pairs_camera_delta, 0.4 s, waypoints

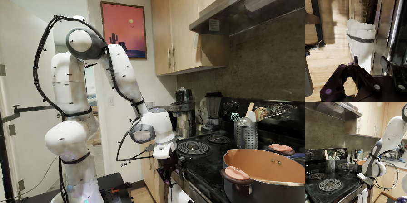R 106 362 685, 25 95 18, 89 -30 35, 58. Camera 461, -7 -99 -10

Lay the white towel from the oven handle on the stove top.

position x=+15 y=+47 z=+6 rotation rx=+0.2 ry=+0.4 rz=-0.5 grip=+1
